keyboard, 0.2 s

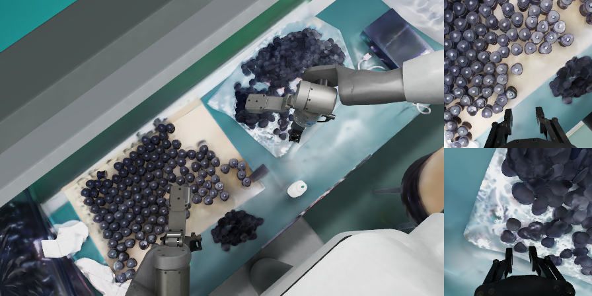R 189 1041 281, 0 100 0, 23 0 97, 24. L -87 953 8, 0 97 26, 100 0 -2, 35. Camera 1054, 0 98 22, 100 0 0

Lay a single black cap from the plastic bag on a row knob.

R> f3 L> x2
